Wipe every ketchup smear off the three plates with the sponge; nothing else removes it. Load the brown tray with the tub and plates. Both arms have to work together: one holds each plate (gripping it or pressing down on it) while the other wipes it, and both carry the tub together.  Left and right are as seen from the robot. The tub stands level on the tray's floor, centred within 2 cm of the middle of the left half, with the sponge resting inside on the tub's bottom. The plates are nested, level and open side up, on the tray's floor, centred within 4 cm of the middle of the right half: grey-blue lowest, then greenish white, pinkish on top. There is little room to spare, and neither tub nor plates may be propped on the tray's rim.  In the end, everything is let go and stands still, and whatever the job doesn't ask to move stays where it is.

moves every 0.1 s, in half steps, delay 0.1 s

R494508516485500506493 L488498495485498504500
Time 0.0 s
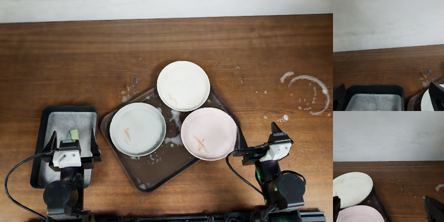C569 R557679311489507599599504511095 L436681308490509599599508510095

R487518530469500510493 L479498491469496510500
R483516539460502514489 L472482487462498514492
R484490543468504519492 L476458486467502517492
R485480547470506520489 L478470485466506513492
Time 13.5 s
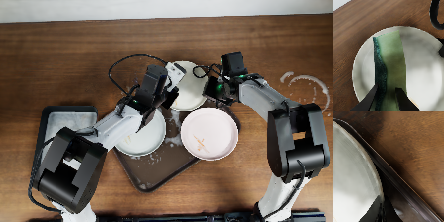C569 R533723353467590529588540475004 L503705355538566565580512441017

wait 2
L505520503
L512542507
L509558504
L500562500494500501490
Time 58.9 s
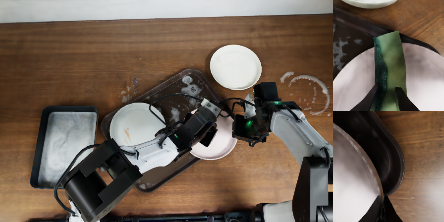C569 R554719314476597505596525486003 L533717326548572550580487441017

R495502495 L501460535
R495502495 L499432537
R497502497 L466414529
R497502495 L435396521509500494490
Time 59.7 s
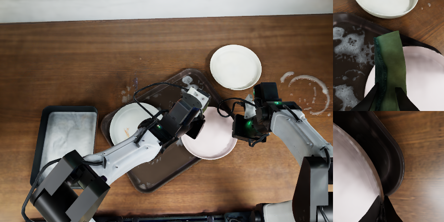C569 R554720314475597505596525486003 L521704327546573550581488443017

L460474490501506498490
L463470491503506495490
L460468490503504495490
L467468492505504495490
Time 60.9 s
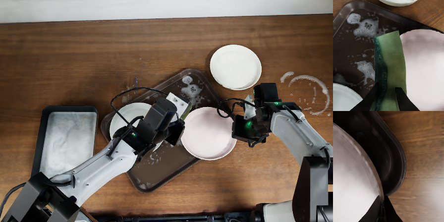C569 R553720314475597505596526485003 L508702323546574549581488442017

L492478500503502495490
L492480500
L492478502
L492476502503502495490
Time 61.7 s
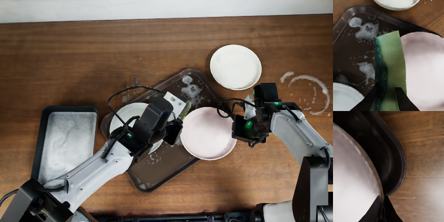C569 R553720314475597505596526486003 L507700322548572550580487441017

hold
hold
R500492500 L471498493502504501490
R500484500 L443498486505508503490
R500480502 L434496484507508502490
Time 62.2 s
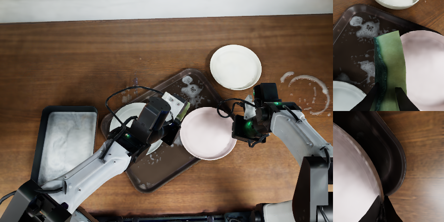C569 R553720314475597505596526486003 L504700322548572549580488441017

R501464504 L435496481509512504490
R501448506 L432500476507516504490
R502442514506502499497 L436502477505516505490
R502424532513504501497 L438500477507518504490
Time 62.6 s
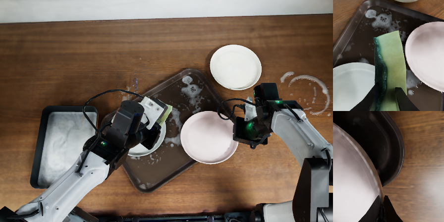C569 R554718310476597498596523486003 L490699319548572551579491439017

R500406549517506504497 L438498477509520502490
R496400559520508507497 L442500476507520502490
R500412587526510514497 L445500477509520502490
R508428603527514516497 L444500475509522502490
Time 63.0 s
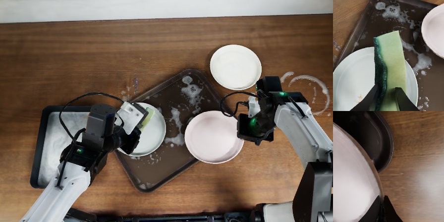C569 R557711311482598495598517486003 L477698317549571551576494435017

R513442608525516516497 L446500475509522502490
R512456604519516518497 L464516482509520502490
R514458604518516520497 L484534486508520500490
R512458604520516520497 L490546486504516499490
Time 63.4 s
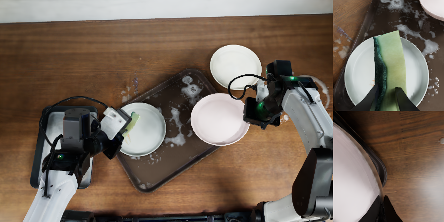C569 R562708324482598502597518482003 L467699314550570551573498431017

R513456606520516522497 L498534490500512498490
R511454609520514522497 L505520495498508499490
R511454607520516522497 L508510498500506498490
R511454609522516523497 L506510499
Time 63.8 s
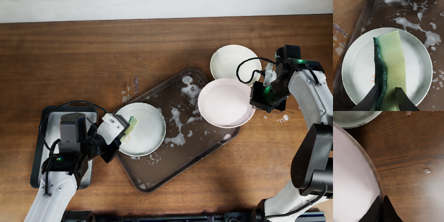C569 R569708336482598505595519477003 L466703313552569550570500428017

R511452609521516524497 L505510497
R511452607521516524497 L506508499
R511452609522518521497 L504508499
R513452608522518521497 L504506499
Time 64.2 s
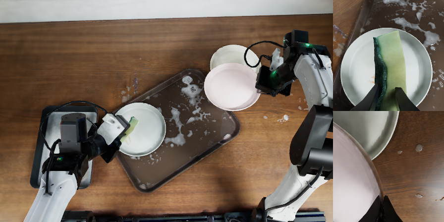C569 R574708349481598509594521473003 L466704313553569550569499428017

R512452604521518524497 L501504498
R511468598521518524497
R506478589520518522497
R501484578518518522497
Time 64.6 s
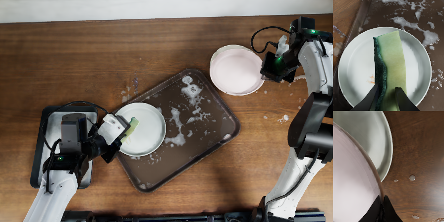C569 R579709361480597513592523469003 L466704312553569549569499427017

R497476567518516522497
R492474556520512520497
R490474548520510520497
R486476543520510520497
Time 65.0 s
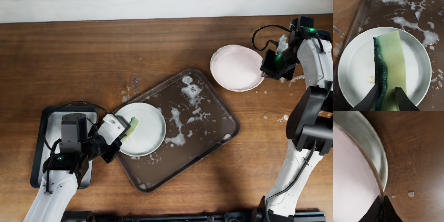C569 R581713366479597513591524467003 L466704312553569549569498427017

R485480537518510520497
R483484531514510521497
R482488525511508520497
R482490527511508520497
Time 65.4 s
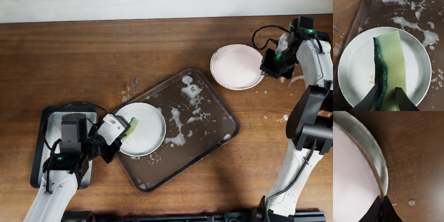C569 R582715368480597516591525467003 L466704312553569549569498427017

R482490525511508520497
R482486525511508520497
R481482523511508520497
R483480521509508520497
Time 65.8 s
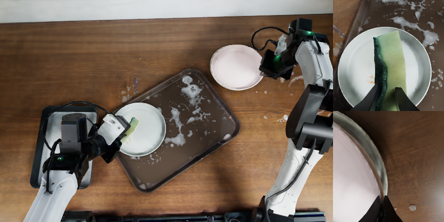C569 R582716368479596517591525467003 L466704312553569549569498427017

R483480521509508518497
R483478521509508518497
R483478521509508518497
R483478521511506518497
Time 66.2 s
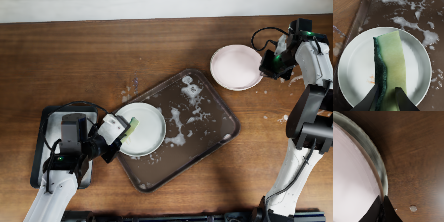C569 R581717368478596517590527466003 L466704312553569549569499427017

R487478520510504514497
R489480515507502511497
R493482512506502507497
R494484510505500503497
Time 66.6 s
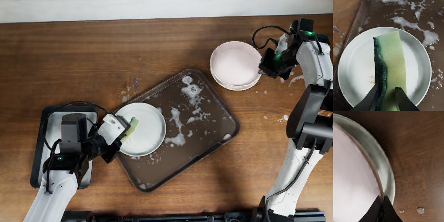C569 R580715370473594520588533464003 L466704312553569549569499427017

R497490505
R501492504
R500494502
hold
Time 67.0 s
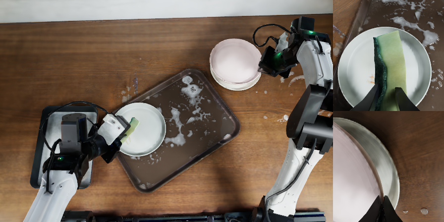C569 R579714371472593522587534464003 L466704312553569549569499427017

hold
R505506497
R509516494
R509524494
R507536488
R502538485
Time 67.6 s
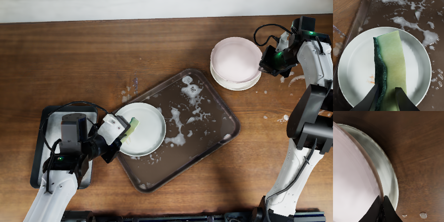C569 R580715372472593524587535465003 L466704312553569549569499427017

R500538485
R498534484
R498534484
R498532484
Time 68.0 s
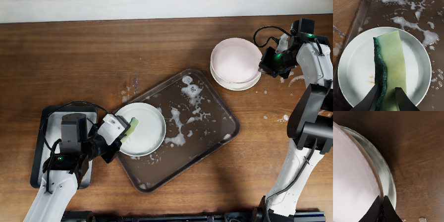C569 R581717372473593525587535465003 L466704312553569549569499427017

R498528484
R498528484494498501526
R498528484494498501526
R500522485496498501516
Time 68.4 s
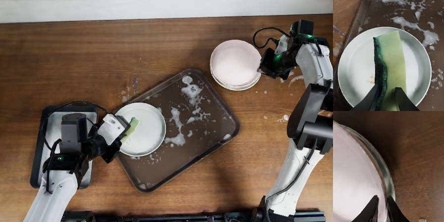C569 R580718372472593524587535465020 L466704312553569549569499427017

R502516491
R502510493
R501506498
R500504498
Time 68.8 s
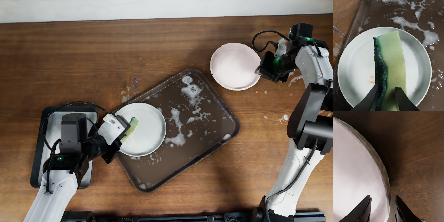C569 R580720370472593523587535465028 L466704312553569549569499427017

hold
R501492504
R502480508
R503460512
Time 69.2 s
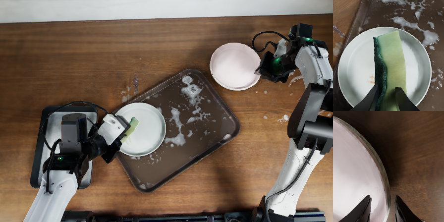C569 R580720370472593522587535465028 L466704312553569549569499427017

R504438517
R483416506505498497500
R460408488505496497500
R439422470507496496500
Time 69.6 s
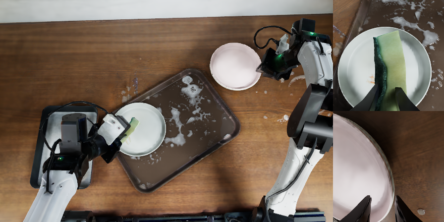C569 R580716369471594519587534464028 L466704312553569549569499427017

R425424466513494495500
R423434464511494495500
R426450459507496496500
R429460456507498494500
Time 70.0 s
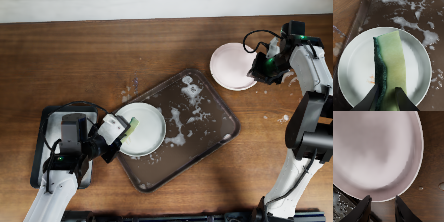C569 R569711362470594518589535469028 L466704312553569549569499427017

R429462456507500494500
R429458456509500494500
R429456458509500496500
R433458457507500496500
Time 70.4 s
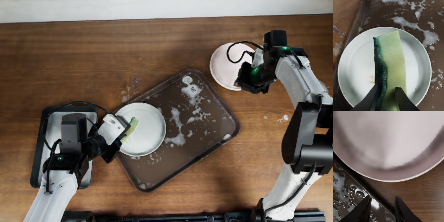C569 R557711354470594516590534473028 L466704312553569549569499427017

R431462458507500496500
R429464458507500496500
R431464458507500496500
R431464458509500496505
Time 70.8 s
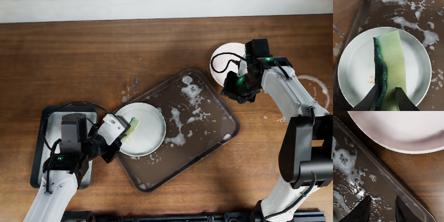C569 R545710345470594514591533476028 L466704312553569549569499427017

R433466457509502496505
R433466457507502496500
R433468457507502496500
R433470457509502496500
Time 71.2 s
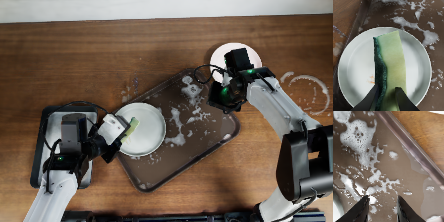C569 R533709337470594513593532481032 L466704312553569549569499427017

R435470457510502498500
R435470457508504498500
R433470457508504498500
R434470459508504498500
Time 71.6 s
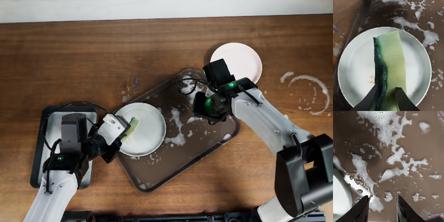C569 R521709329470595512594531485032 L466704312553569549569499427017

R436470459508504498500
R441470463510504499500
R446470468510504499500
R458470474508506500500
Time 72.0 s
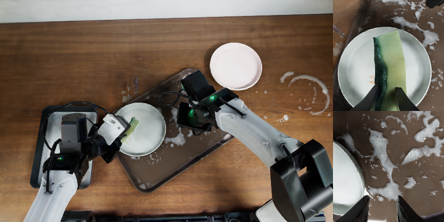C569 R510709321471595511595530488032 L466704312553569549569499427017

R467478484508506500500
R473482492511508501500
R476486496511506501500
R482490494508506498500
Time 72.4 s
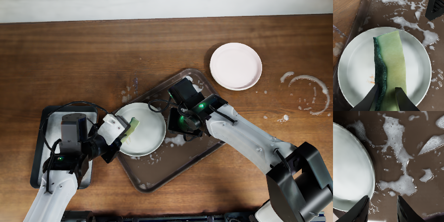C569 R504709317471595511595530489032 L466704312553569549569499427017

R484490496506506499500
R485494498506506499500
R485496498506504499500
R486500495504504499500
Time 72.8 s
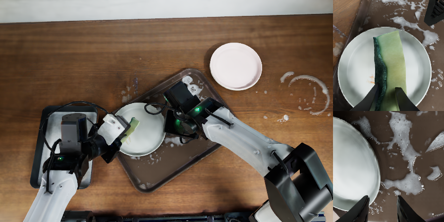C569 R502709317471595513595531489032 L466704312553569549569499427017

R491502496
R495502497503504497500
R498500499503504497500
R498498499503504497500
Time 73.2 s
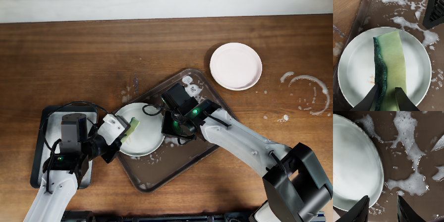C569 R501710316470595513594531489032 L466704312553569549569499427017

R498498499503504497500
R498496499503504497500
hold
hold
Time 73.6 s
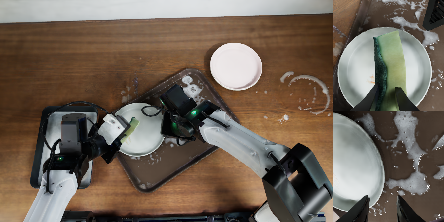C569 R500710316471595514595530489032 L466704312553569549569499427017

R500496502
R500496502
hold
hold
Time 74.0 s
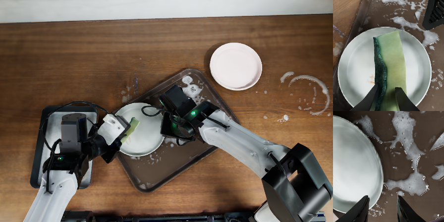C569 R500710316472595515595530488032 L466704312553569549569499427017

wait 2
R491518504 L506516507
R485534508 L511532512
R488538503 L512536505
R495548497495500495500 L512540499492500500490
R494546501495500497500 L515534502
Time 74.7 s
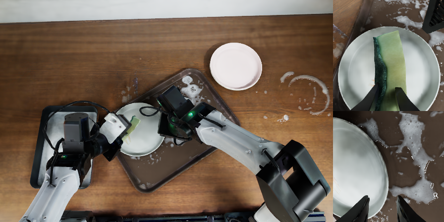C569 R498713318470594517594532489032 L467708315553568551569500428017

R495544503 L515534502
R498536499495500495500 L514528497
R500532498 L509518496
R498528499 L507510496
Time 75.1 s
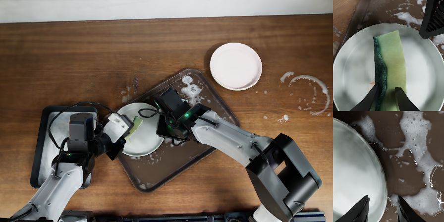C569 R497718318471594516594531489032 L468712316553568550569500427017

R496528501 L507506496
R498528499 L507504494
R500528498 L507504494
R500530500 L507504496
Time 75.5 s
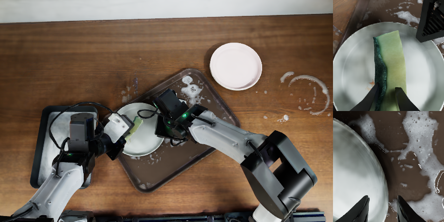C569 R496720319471594516594531489032 L468712316553569550569499428017

R501526498 L505504497
R503522497 L503504497
R503516495
R503514497
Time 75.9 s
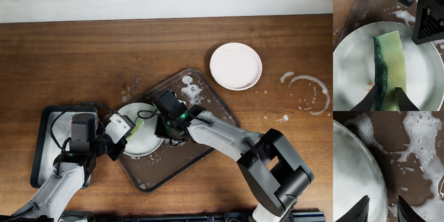C569 R496722319471594516594531489032 L469713316553569549569498428017

R503514497
R503514497
R501512498
R502508500
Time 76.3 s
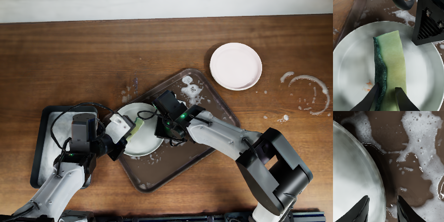C569 R496723319472595515595530489032 L469713316553569549569498428017

hold
hold
hold
hold
R500500500500500500482
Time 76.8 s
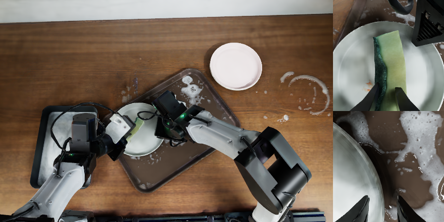C569 R496723319472595515595530489032 L469713316553569549569498428017

R500500500500500500482
R500500500500500500491
hold
hold
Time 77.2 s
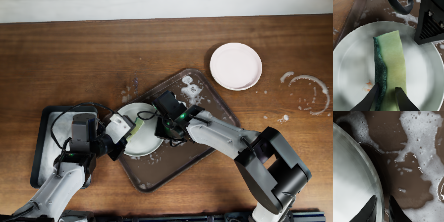C569 R496723319472595515595530489015 L469713316553569549569498428017

hold
R500500500500500500485
R500500500500500500485
hold
hold
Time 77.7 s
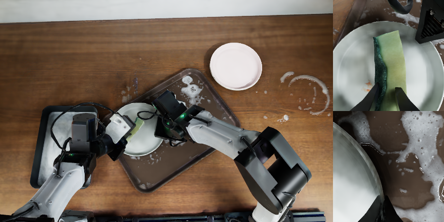C569 R496723319472595515595530489004 L469713316553569549569498428017

hold
L500516500
L502532500
L501542496
L500542494
L497524513
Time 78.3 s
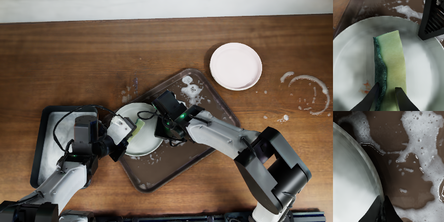C569 R496723319472595515595530489004 L469717316553568550569499427017

L497516530
L492514543
L489512554
L484512560500496506490
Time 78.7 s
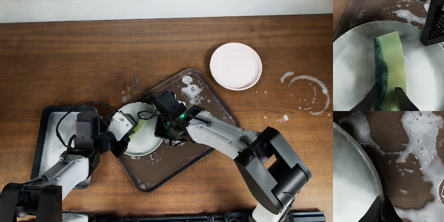C569 R496723319472595515595530489004 L471718320557567548567496426017

L481512563500494508490
L481512532501494510490
L483514498501492512490
L487512472501492512490
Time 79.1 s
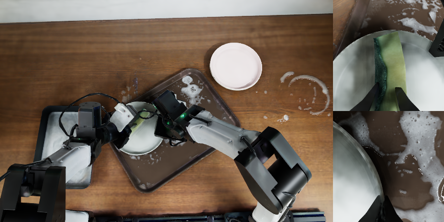C569 R496723319472595516594530487004 L473718325560565547565494425017

L491514457499490513490
L496516445496492509490
L503518437493494506490
L498520469490494502490
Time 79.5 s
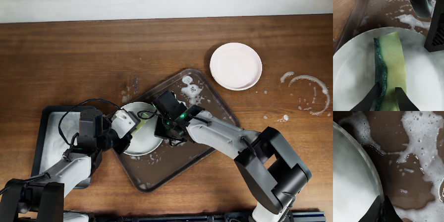C569 R495723319471595515594531488004 L473717321555566551567501426017

L494518501490494502490
L490516527490496502490
L489512544492496502490
L487512553495496503490
